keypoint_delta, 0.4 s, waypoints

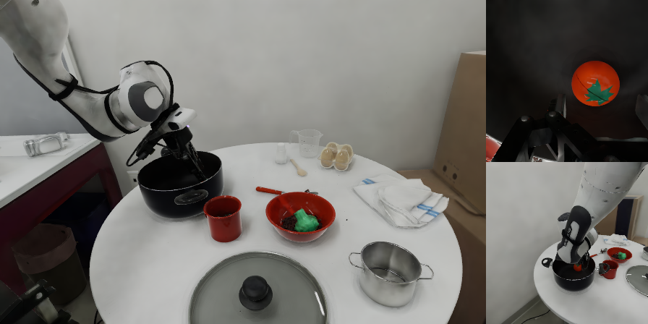R -155 378 705, 34 94 6, -19 0 98, 73. Camera 456, -4 44 90, 100 8 0

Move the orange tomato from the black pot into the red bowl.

R512540504500499504502499495
